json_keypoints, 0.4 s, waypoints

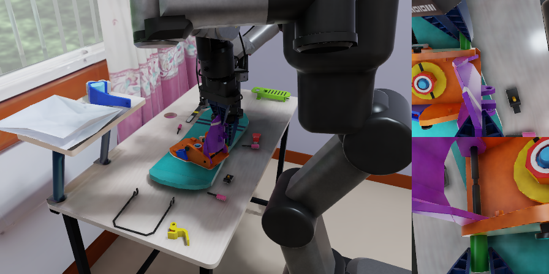R 251 -69 42, -26 64 -72, 83 -23 -51, 15. L 247 9 159, -3 -17 -99, -97 24 -1, 5. Camera -64 816 601, 35 -79 -50, -91 -41 0
{"right": {"points": [282.4, -145.6, 128.7, 236.6, -64.5, 51.1, 265.3, -72.7, 33.4]}, "left": {"points": [250.7, 28.6, 276.8, 234.8, 11.5, 158.5, 258.7, 5.7, 158.7]}}

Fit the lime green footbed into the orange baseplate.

{"right": {"points": [283.1, -145.4, 129.3, 231.1, -62.6, 55.5, 272.3, -74.1, 30.2]}, "left": {"points": [250.9, 28.8, 276.8, 236.2, 11.4, 158.5, 257.8, 6.2, 158.7]}}
